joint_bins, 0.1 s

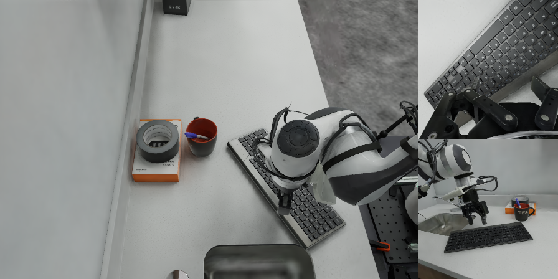R joints -16 0 20 -137 -17 128 30, 449 -13 56, -14 -22 -97, 23 94 -25, 83. Camera 665 405 865, -3 -59 -81, -100 5 0

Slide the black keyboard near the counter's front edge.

127 133 125 134 129 126 137 255
